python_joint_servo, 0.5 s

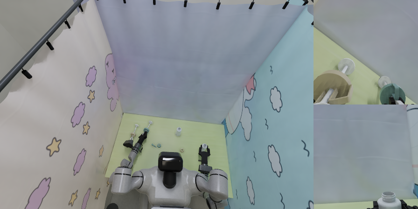R joints -22 124 -120 -35 -155 75 -183, 300 -311 97, 99 -13 0, -13 -99 1, 42. L joints -2 -120 109 38 4 42 -60, 434 189 48, 92 -33 -22, -12 -75 65, 7. Camera -91 44 1321, 55 3 -84, 4 -100 -2
right.servo_j([-0.386, 2.160, -2.098, -0.611, -2.699, 1.302, -3.198])
right.gripper.move(0.042)
left.servo_j([-0.037, -2.086, 1.901, 0.665, 0.078, 0.738, -1.043])
left.gripper.move(0.007)

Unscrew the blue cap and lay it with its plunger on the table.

right.servo_j([-0.385, 2.160, -2.108, -0.611, -2.687, 1.303, -3.199])
right.gripper.move(0.028)
left.servo_j([-0.068, -2.099, 1.889, 0.603, 0.072, 0.776, -1.034])
left.gripper.move(0.000)
